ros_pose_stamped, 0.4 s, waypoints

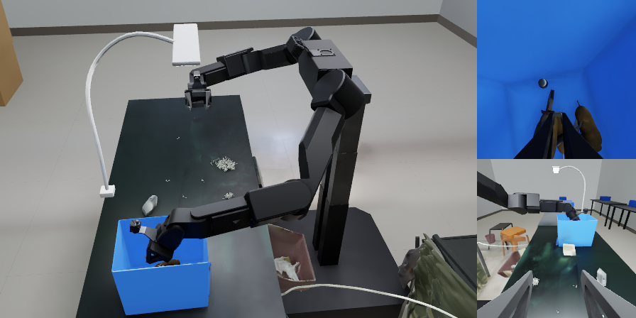R 422 -122 266, -1 100 -2, 100 1 0, 54. L 587 478 107, 54 -10 -84, -17 -99 1, 10. Camera 432 1384 1056, -9 -82 -56, -99 11 0
right_pose: {position: {x: 0.4217, y: -0.1220, z: 0.2660}, orientation: {x: -0.503, y: -0.509, z: -0.492, w: 0.496}}
right_gripper: {position: 0.0538}
left_pose: {position: {x: 0.5873, y: 0.4777, z: 0.1073}, orientation: {x: 0.955, y: -0.080, z: 0.284, w: 0.027}}
left_gripper: {position: 0.0098}

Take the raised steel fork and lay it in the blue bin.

right_pose: {position: {x: 0.4226, y: -0.1312, z: 0.2620}, orientation: {x: -0.510, y: -0.506, z: -0.492, w: 0.491}}
right_gripper: {position: 0.0552}
left_pose: {position: {x: 0.5883, y: 0.4748, z: 0.0908}, orientation: {x: 0.957, y: -0.076, z: 0.280, w: 0.021}}
left_gripper: {position: 0.0064}
